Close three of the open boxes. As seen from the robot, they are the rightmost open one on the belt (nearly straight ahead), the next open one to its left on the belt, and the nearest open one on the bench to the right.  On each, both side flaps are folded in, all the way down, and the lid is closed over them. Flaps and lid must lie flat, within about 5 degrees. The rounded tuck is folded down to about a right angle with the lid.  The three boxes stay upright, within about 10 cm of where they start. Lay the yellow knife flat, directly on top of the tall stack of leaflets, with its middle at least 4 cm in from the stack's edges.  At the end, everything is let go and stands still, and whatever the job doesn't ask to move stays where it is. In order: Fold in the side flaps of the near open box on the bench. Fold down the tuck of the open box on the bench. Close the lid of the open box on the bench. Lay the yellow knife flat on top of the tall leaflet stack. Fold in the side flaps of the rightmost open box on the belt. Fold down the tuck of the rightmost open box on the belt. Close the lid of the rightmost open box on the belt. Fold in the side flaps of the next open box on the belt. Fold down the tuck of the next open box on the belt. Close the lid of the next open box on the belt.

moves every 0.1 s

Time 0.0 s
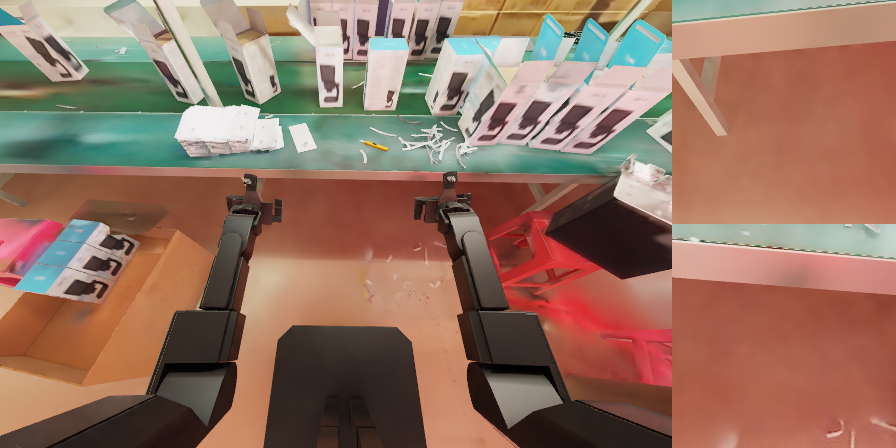C560 R575635348508555583599488499099e580610231 L443636349494555584599514498099e434610232

R507490495501501500494 L507498495499505501500
R513481488503502501494 L513495490498510502500
R525464479506504501482 L523491481497517504500
R535457470507506501486 L528490474495522505500
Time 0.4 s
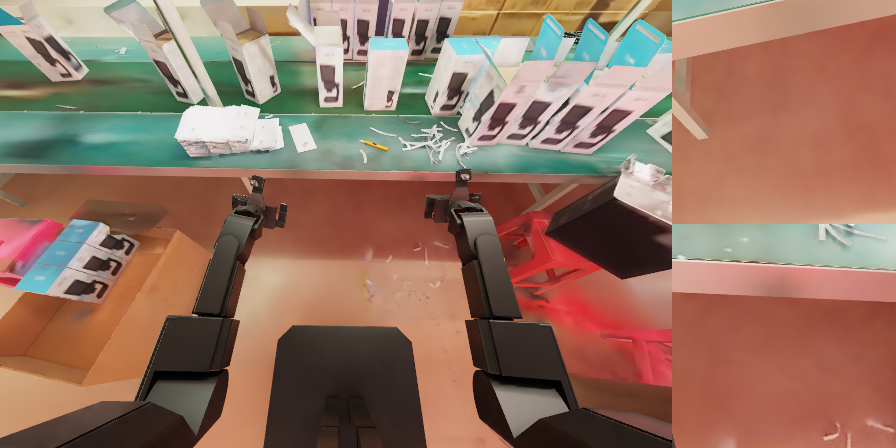C560 R580627344510553585599490495082e582610226 L450635345507559581597516480099e430609230

R538450468508506501479 L531487472495525506500
R536447470509506500487 L532485473496525506500
R536446470509506500479 L532485474497524505500
R536448469508506501487 L534487473496524505500
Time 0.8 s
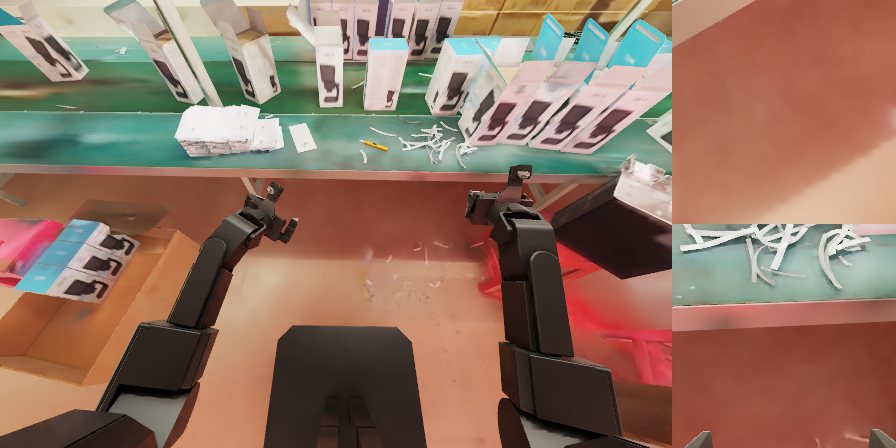C560 R594609333516544588599494486054e587608215 L464631334529566570582520447099e420605229

R537448468508506500478 L533488472495525506500
R536447469509505499486 L533486474496525505500
R535448469509505499479 L532484477497524505500
R535450468508506500487 L533482480497524505500
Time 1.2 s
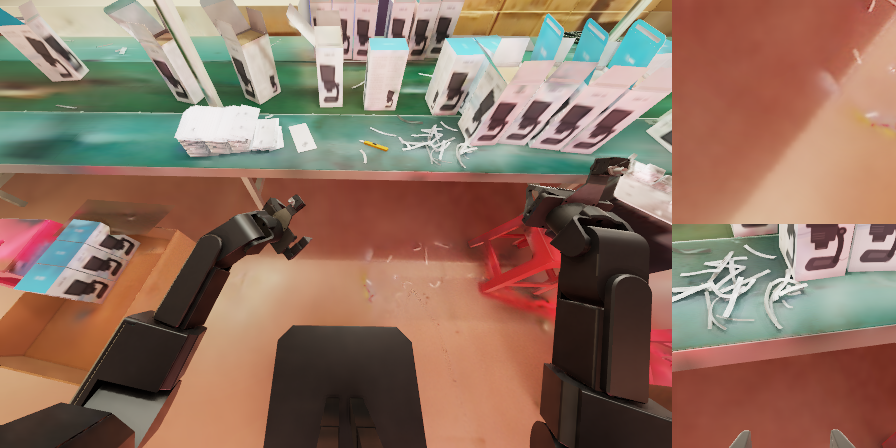C560 R607592323521536591598496479029e592605207 L475629322543573552561519423099e414602232

R535449468507506500480 L534483479497525505500
R534448469507506499488 L533484478497525505500
R528457475507505499486 L532485477497525505500
R520468480505503499495 L532486477497525505500
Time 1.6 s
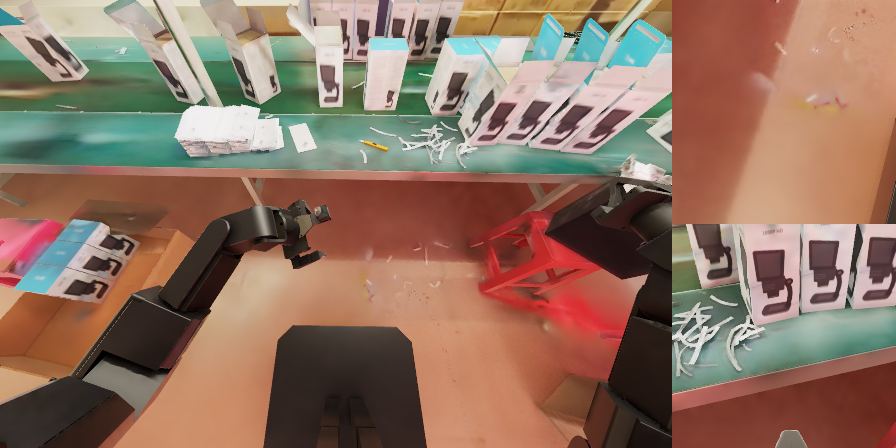C560 R621574312528527592596500471000e598601201 L489625311553580529528516405099e412600242

R509486488 L532486478496524505500
R503494494 L532487478496524505500
R498499497 L534488478496525505500
R497500497 L537488476495525505500
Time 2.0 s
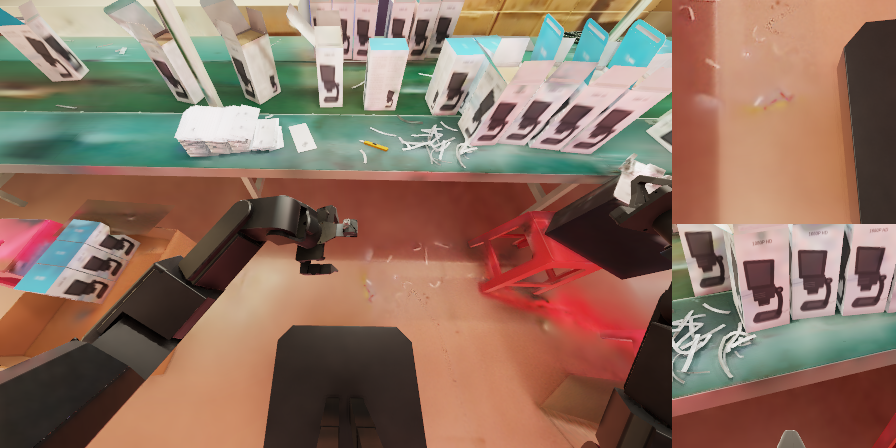C560 R623570309530525592595500469000e599600200 L503619299552586501488509401099e415595259

R498500498 L537490477495524505500e514477556
L536491477495525504500e516471559
L523494484497521506500
L519497489498514505500
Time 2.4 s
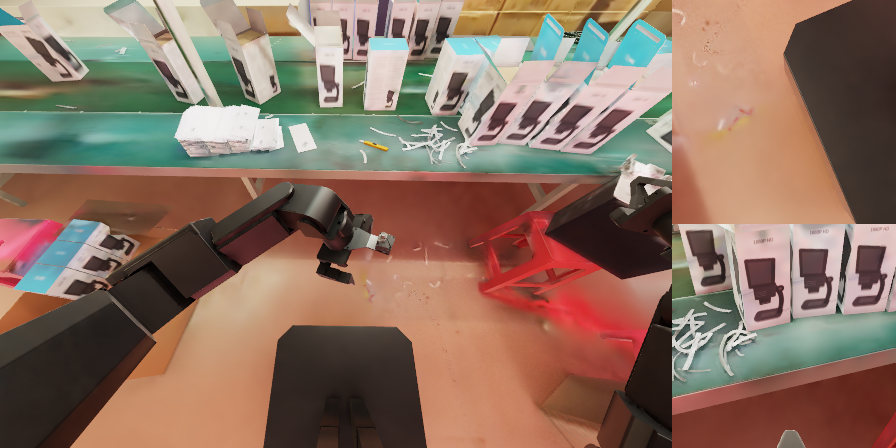C560 R623570309529526592595500470000e599600199 L515616290544588482458502409099e422587278

L512499493498507502500e509487520
L505500498e501489512
L497500506
L496501504
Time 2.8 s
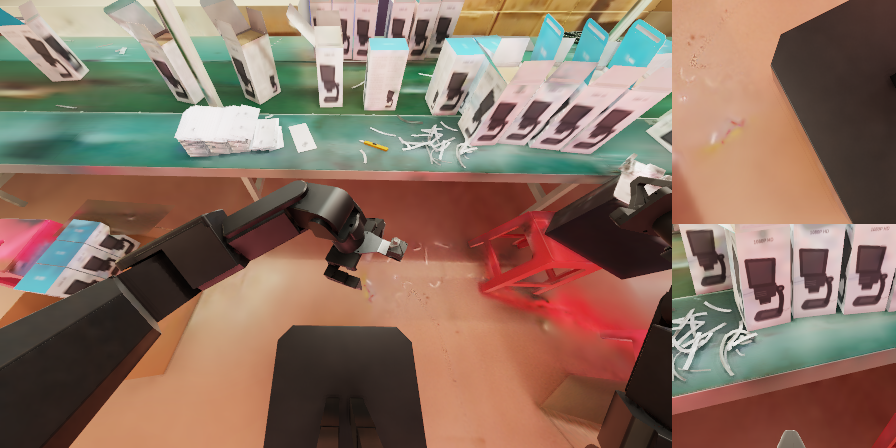C560 R623570309529526592595500470000e599600199 L518615287543588478453501412099e425585282

L496502503
L496502503
L497502503
L498501502
hold
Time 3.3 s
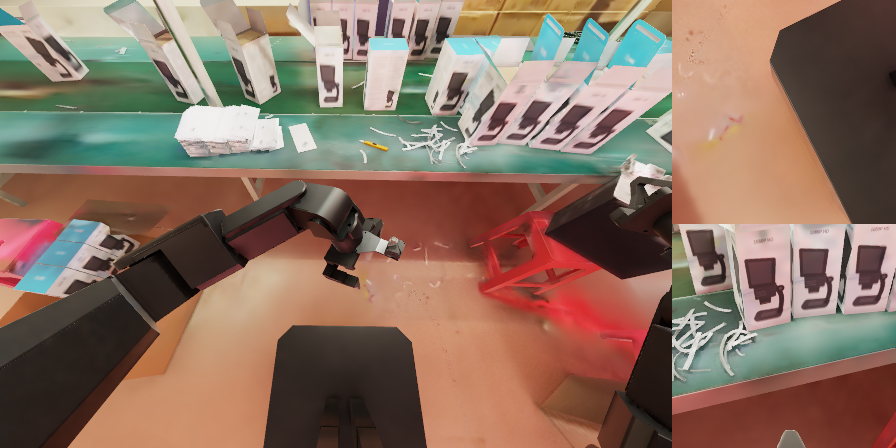C560 R623570309529526592595500470000e600600199 L517616288542588478454500411099e424585282

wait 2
B505499499
B510498499
B515497499
B518496500
B520496500
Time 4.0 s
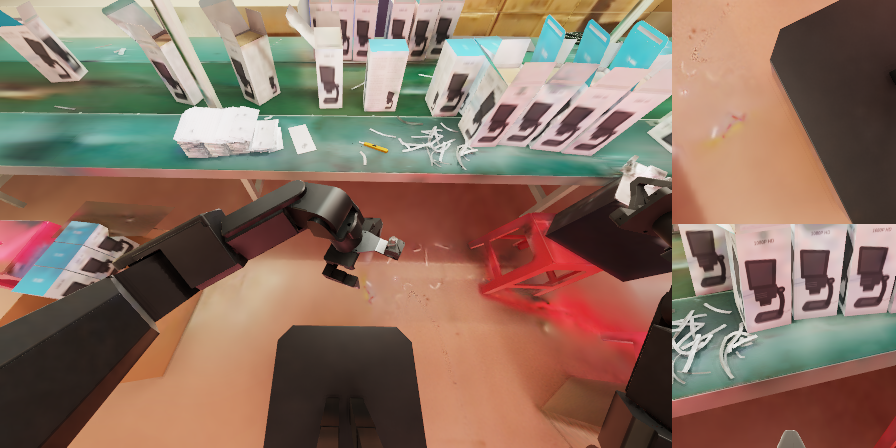C560 R620566313528526592596500471000e598595203 L514611291542588479455500410099e421580283

B520495500
B520495500
B520495500
B520496500
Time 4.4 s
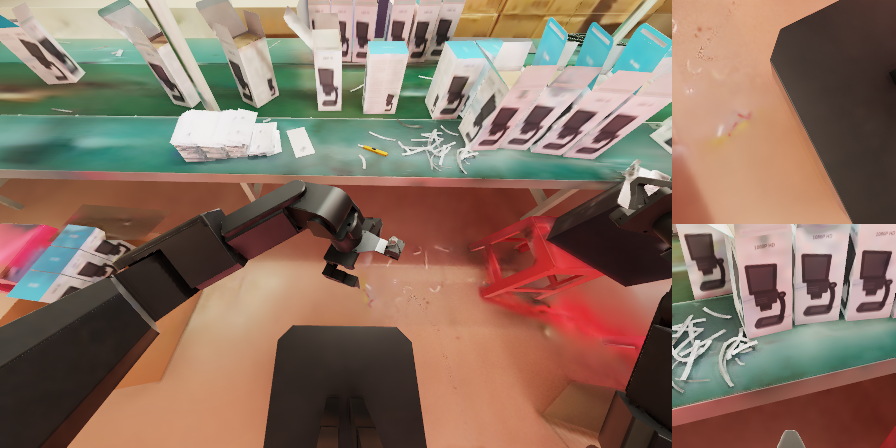C560 R621568309529526592595500470000e598597199 L515613288542588478455500411099e422582281

B520496500
B521496500
B521496500
B521495500
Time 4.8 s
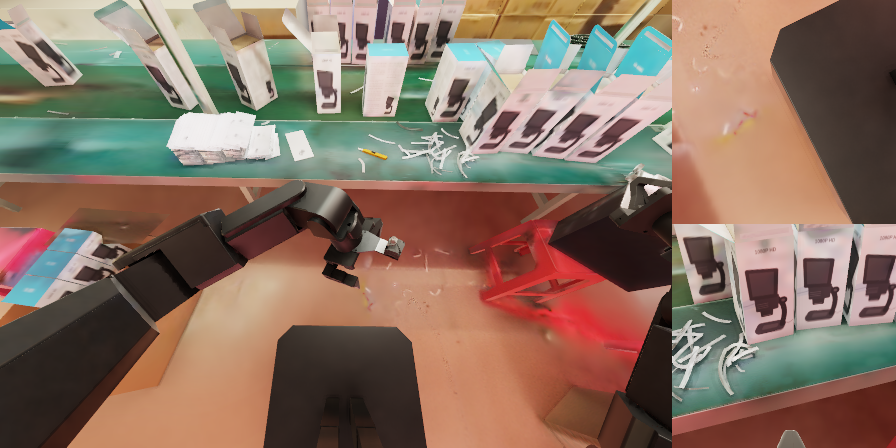C560 R621570306529526592595500470000e598599197 L516615286542588478454500411099e423584279

B520495500
B520495500
B520495500
B520496500
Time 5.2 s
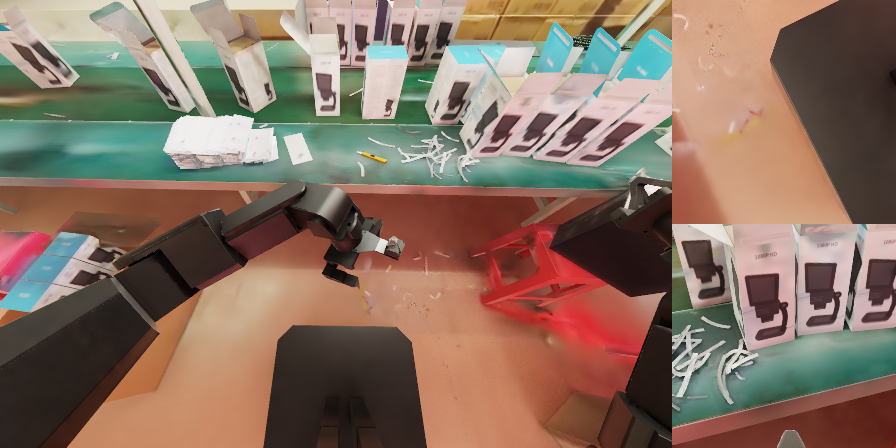C560 R622567311529526592595500470000e600596201 L517612289542588478455500411099e424581283

B520496500
B520496500
B520496500
B520495500
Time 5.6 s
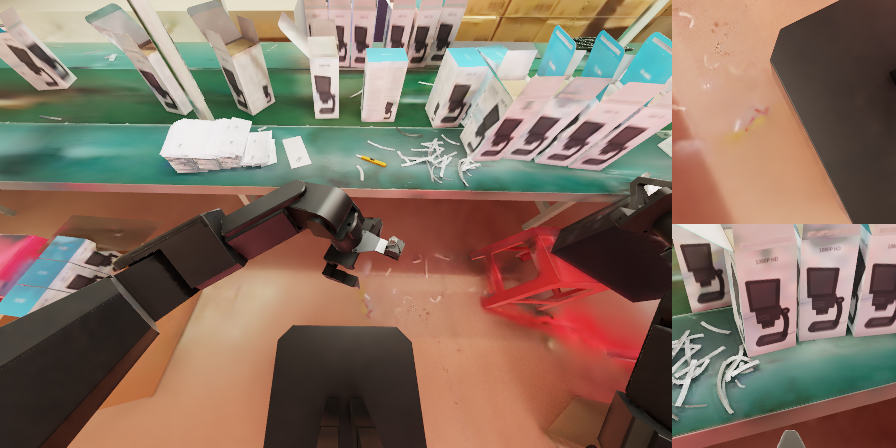C560 R627565310530526592595500469000e603594200 L521610290542588478454500411099e428579284

B521495500
B521495500
B521495500
B521496500
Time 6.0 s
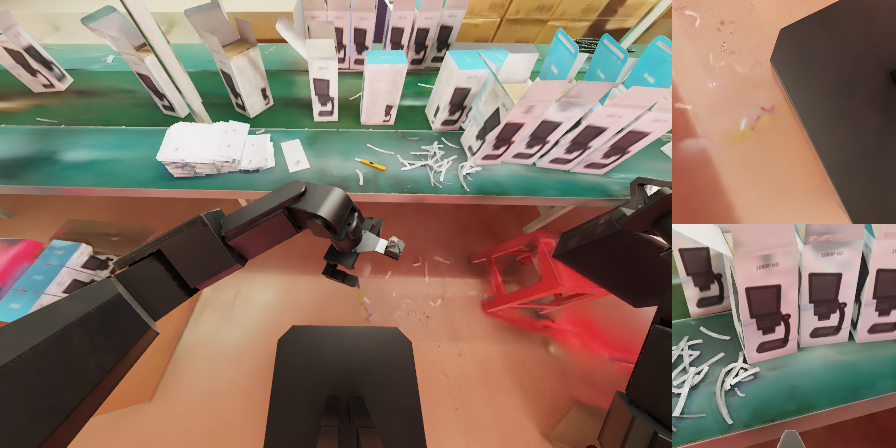C560 R619565312529526592595500470000e597594202 L514610291542588479455500411099e421579284

B520496500
B520496500
B520496500
B520495500
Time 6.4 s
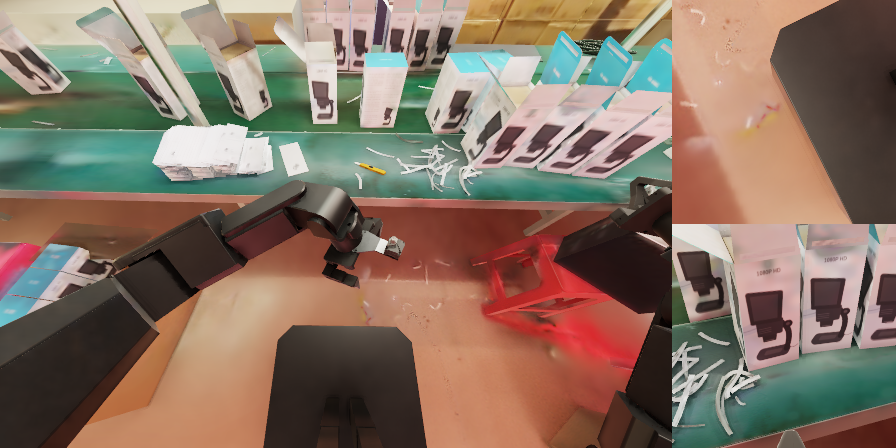C560 R621569311528526592596500471000e599598201 L516614289542588479455500411099e423583282

B520495500
B520495500
B520495500
B520496500
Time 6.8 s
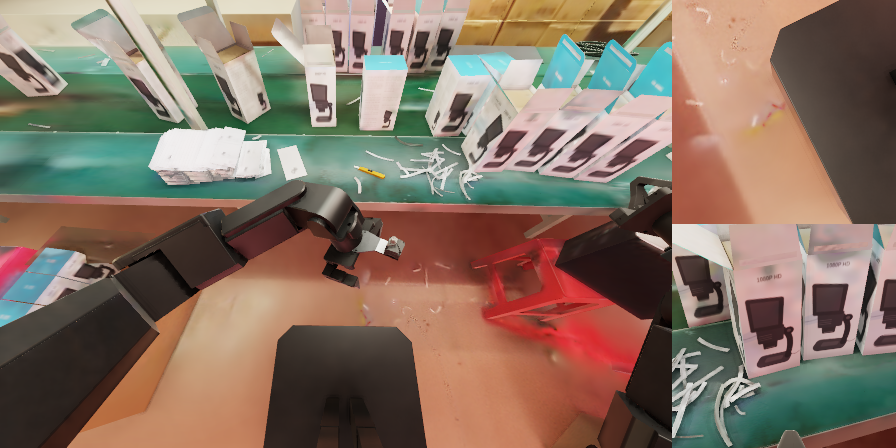C561 R623568308528526592596500471000e601597198 L517613286542588479455500411099e424583279

B520496500
B520496500
B521496500
B521495500
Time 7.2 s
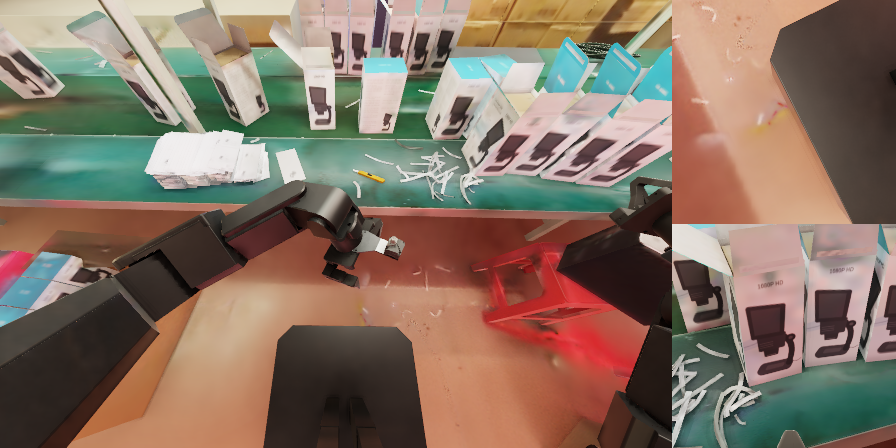C561 R624567309529526592595500470000e601596199 L518612288542588478455500411099e425581281

B521495500
B520495500
B520495500
B520496500
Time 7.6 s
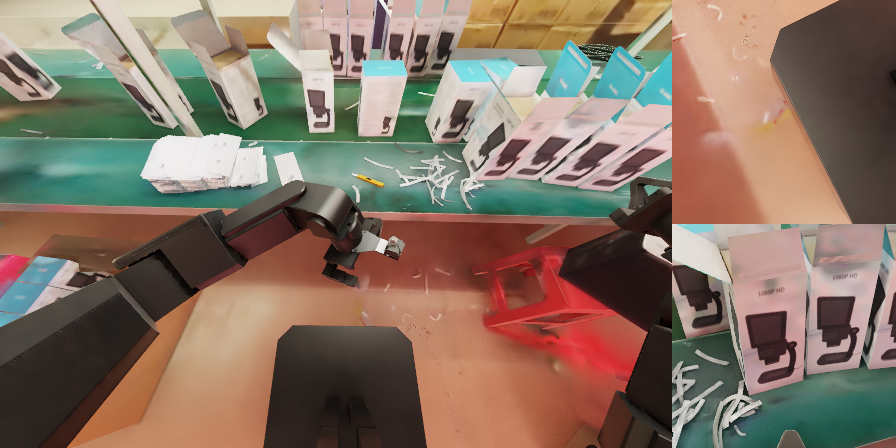C560 R619567306529526592595500470000e596596196 L513612286542588478454500411099e420581280

B520496500
B520496500
B520496500
B520495500
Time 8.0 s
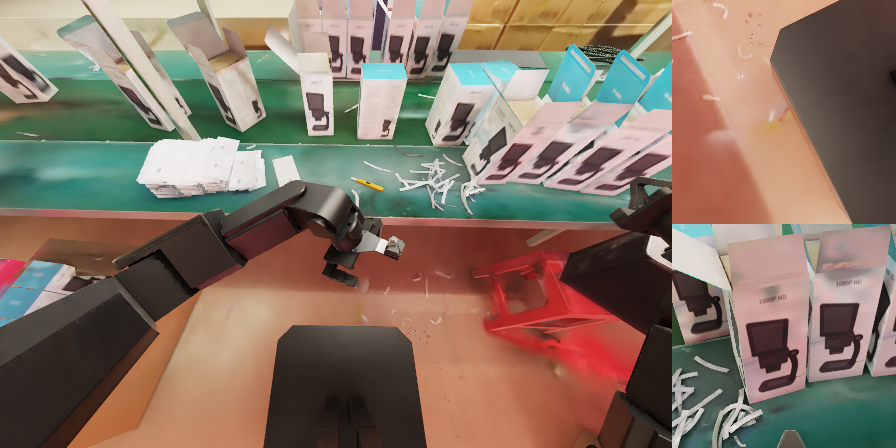C560 R621567309529526592595500470000e598596199 L515612288542588478454500411099e422581282

B520495500
B520495500
B521495500
B521496500
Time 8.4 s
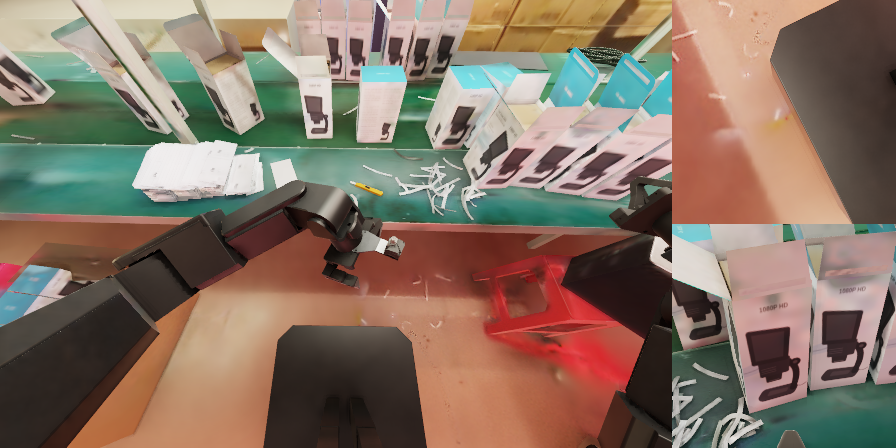C560 R622568310529526592595500470000e599597200 L516613289542588478454500411099e423582283

B521496500
B520496500
B520496500
B520495500
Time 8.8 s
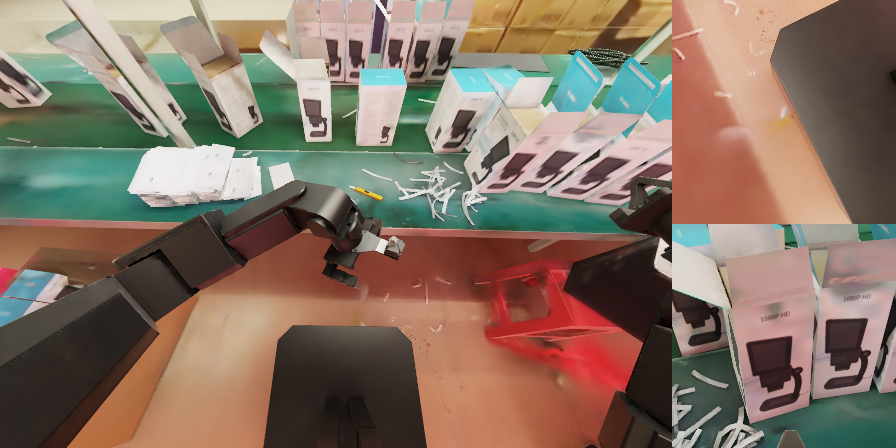C560 R623568305531526592595500468000e598597196 L517613287542588478453500412099e424582282

B520495500
B520495500
B520495500
B520496500
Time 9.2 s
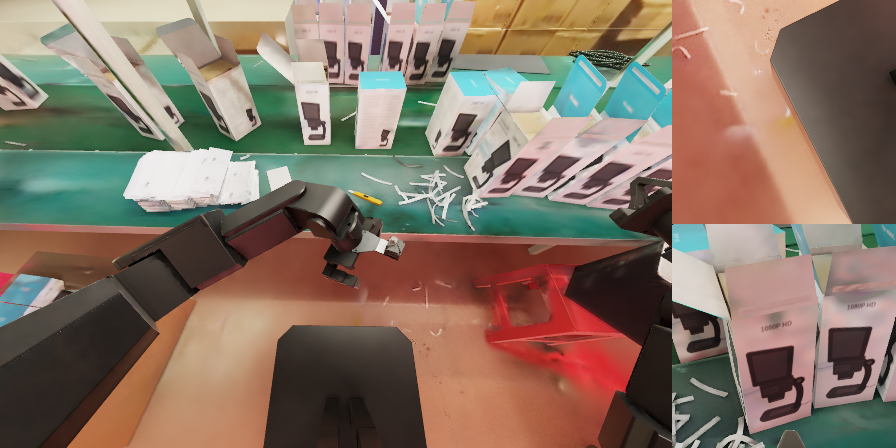C559 R618568307530526592595500469000e594597198 L512613287542588478454500411099e419582282

B520496500
B520496500
B521496500
B521495500
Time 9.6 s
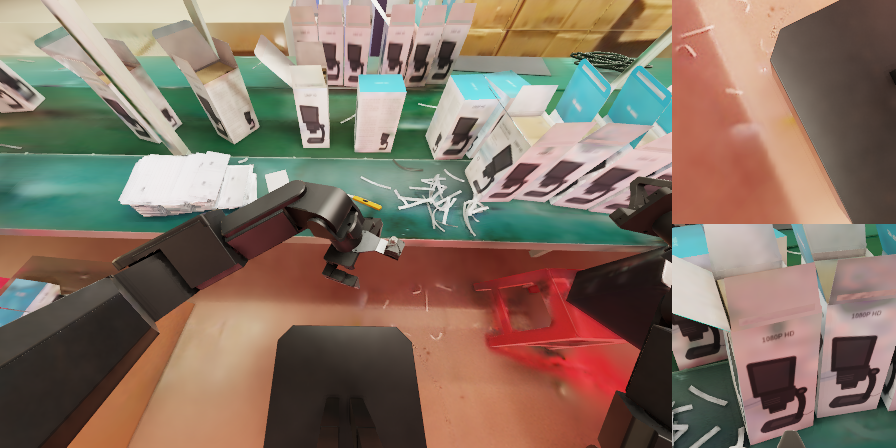C560 R622567311528526592596500471000e599596200 L516612289542588479455500411099e423582282

B521495500
B521495500
B520495500
B520496500
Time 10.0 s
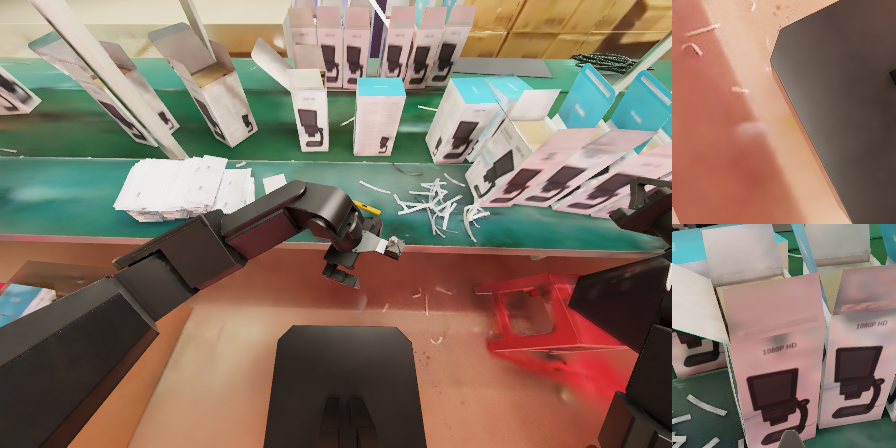C560 R620566309529526592595500470000e597595199 L514611288542588478454500411099e421580281

B520496500
B520496500
B520496500
B520495500
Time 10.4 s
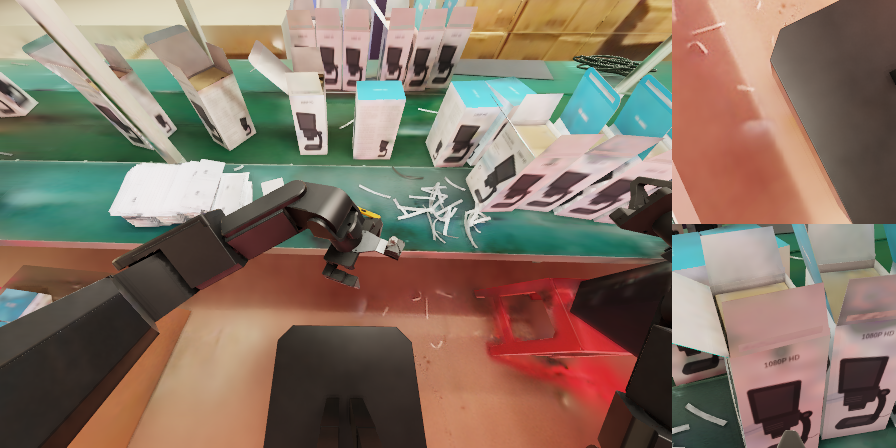C559 R622567310529526592596500470000e600596199 L517612288542588479455500411099e424581281

B520495500
B520495500
B520495500
B520496500
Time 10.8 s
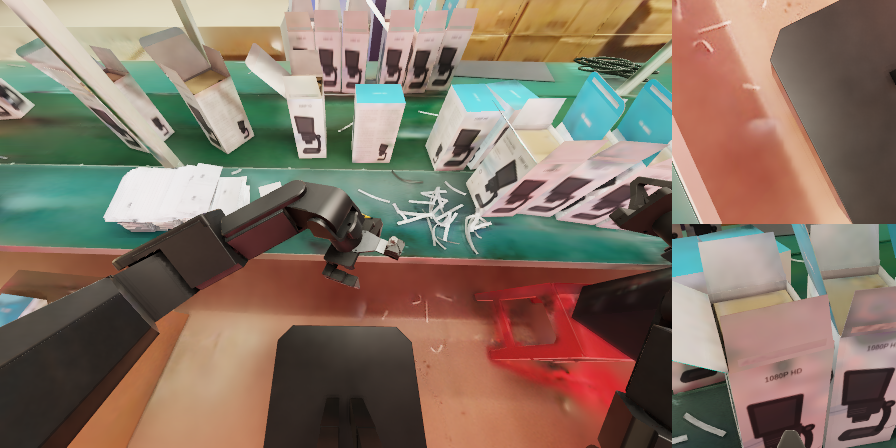C559 R625562311529526592595500470000e602591201 L519607290542588478455500411099e427576283

B521496500
B521496500
B521496500
B520495500
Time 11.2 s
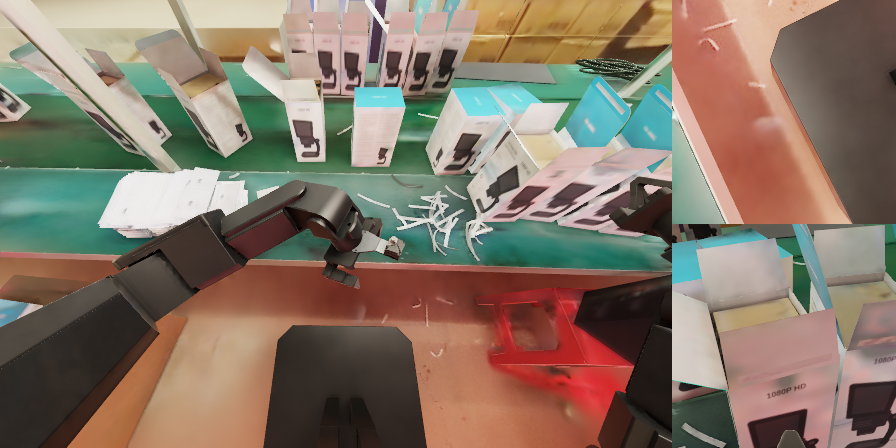C560 R623566308529526592595500470000e600595198 L517611287542588478454500411099e424580281

B520495500
B520495500
B515496500
B511497500
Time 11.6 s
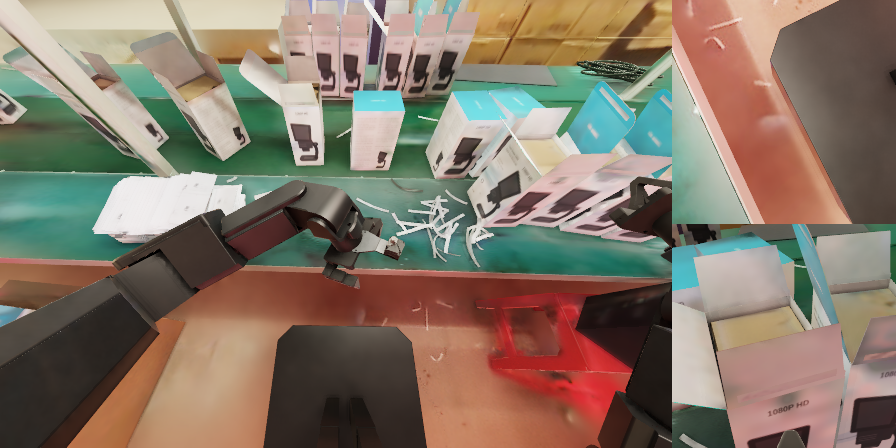C560 R620568307529526592595500470000e597597197 L514613286542588478455500411099e421582279

B506498500
hold
hold
hold
R496502502499499495514
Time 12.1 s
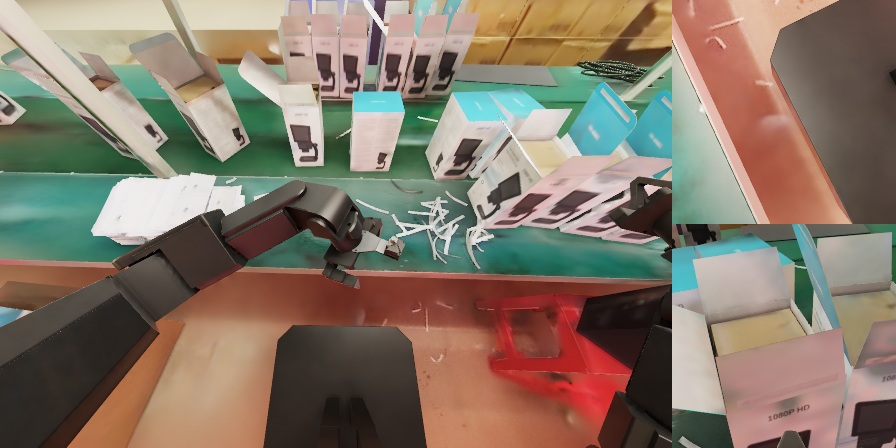C560 R620568307529526592595499470001e597597197 L514613286542588478455500411099e421582279

R492504505498497491507
R484510508496495484509
R482514510494494478500
R478519511493493478509
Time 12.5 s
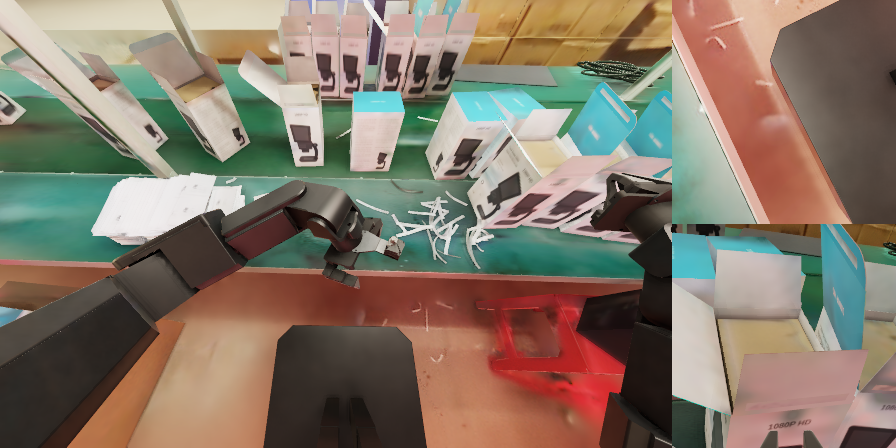C560 R614569311530521593593473476011e599596197 L514613286542588478455500411099e421582279

R480517511493493478507
R480520511492493479511
R481520511492494478508
R481521511492494479511
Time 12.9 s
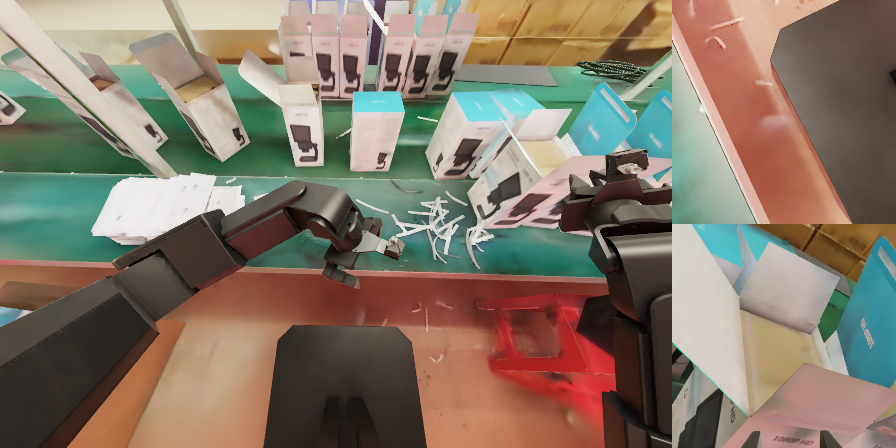C560 R606574315529520594581442487023e604594198 L514613286542588478455500411099e421582279

R480520512493493479508
R481517512493493478511
R481517513493493478508
R493513526497496488505
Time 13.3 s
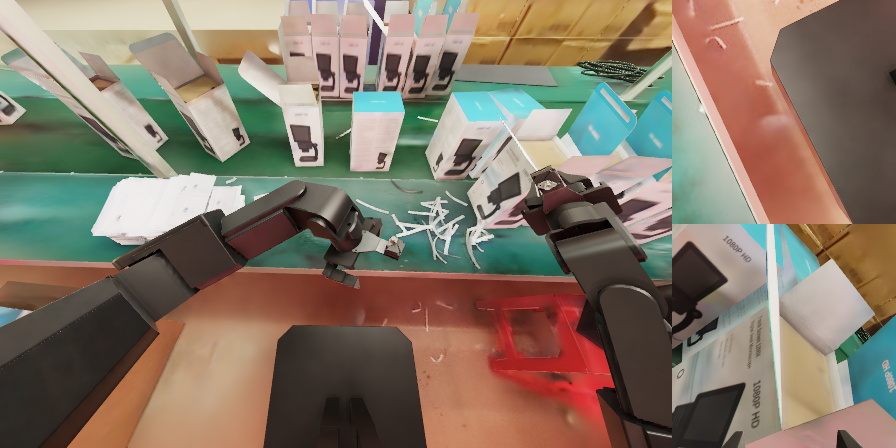C560 R598580320526520595561420500034e608592203 L514613286542588478455500411099e421582279

R505512538499499497500
R513511541
R513512537
R510511526498500499491
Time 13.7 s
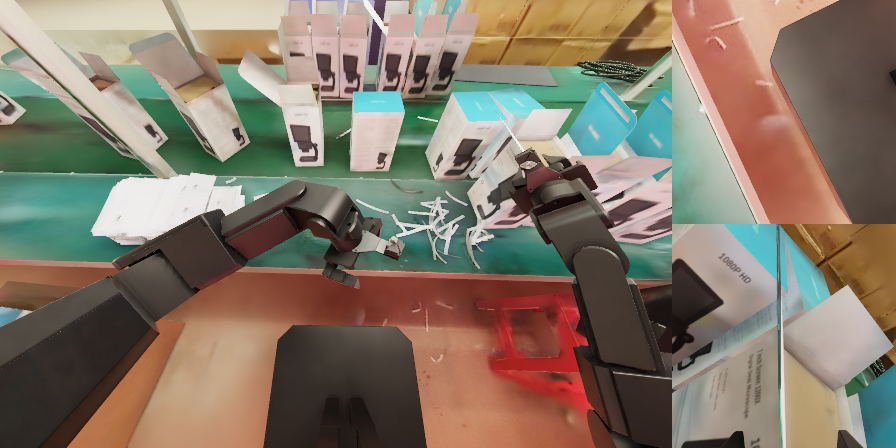C560 R601582333525519595560420500033e608593214 L514613286542588478455500411099e421582279

R508509517498501499491
R505505508499501499469
R502503504499500500476
R501502503499500500489
